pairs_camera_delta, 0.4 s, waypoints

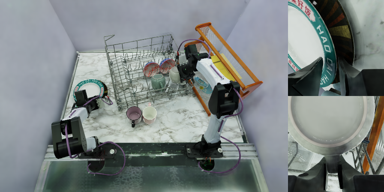R 245 -101 999, -18 18 97, 91 -34 24, 15. L -335 42 1019, 10 -19 98, 29 95 16, 28. Camera 948, 1 -49 -87

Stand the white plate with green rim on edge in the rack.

R: position x=+1 y=+12 z=+9 rotation rx=-1.6 ry=+1.2 rz=-0.8 grip=-15 | L: position x=-2 y=-4 z=+1 rotation rx=+0.9 ry=+0.3 rz=+0.0 grip=-1
